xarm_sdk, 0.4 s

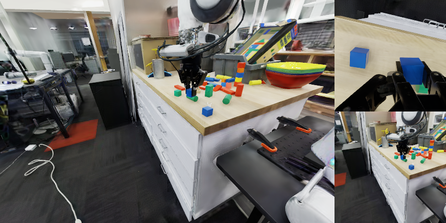R 397 251 75, -2 -1 -100, 98 20 -2, 30. Camera -9 534 249, 81 -34 -47, -41 -91 -6
arm.set_servo_cartesian([396.8, 251.2, 74.6, -179.0, 0.4, 101.3])
arm.set_gripper_position(291)

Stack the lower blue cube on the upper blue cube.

arm.set_servo_cartesian([313.0, 230.2, 66.7, -180.2, 0.1, 92.8])
arm.set_gripper_position(189)
